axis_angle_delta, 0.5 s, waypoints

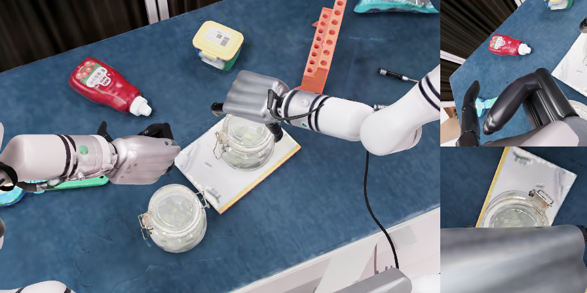R 421 -32 111, -9 11 -99, 74 67 0, 105, tips -19 69 140, -27 159 142, -26 81 86, -41 79 74, -58 83 60. L 427 167 197, 69 2 -72, -46 -76 -46, 103, tips 6 68 145, 15 157 148, 22 81 90, 34 79 73, 52 87 62. Camera -1 195 1030, 40 -16 -90, -38 -93 0

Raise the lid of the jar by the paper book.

right position: 0.1 -0.1 -0.3; rotation: -0.02 0.01 -1.00 0.6; gripper: 7.8; thumb: 0.1 0.8 -0.4; index: -0.1 -0.9 0.2
left position: 0.0 0.0 0.0
